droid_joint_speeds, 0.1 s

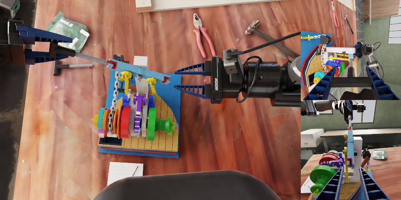R joints -34 -67 35 -90 25 -57 -6, 403 -100 219, 15 98 -15, 99 -15 0, 35. L joints -62 74 -42 -73 -30 -74 -95, 447 159 323, 12 -91 -40, -8 -41 91, 66. Camera 134 -7 775, 37 -3 -93, -7 -100 0

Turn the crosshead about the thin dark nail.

[0.00, 0.00, 0.00, 0.00, 0.00, 0.00, 0.00, 0.65, -0.14, 0.09, -0.29, -0.07, 0.17, 0.14, 0.09, 0.50]
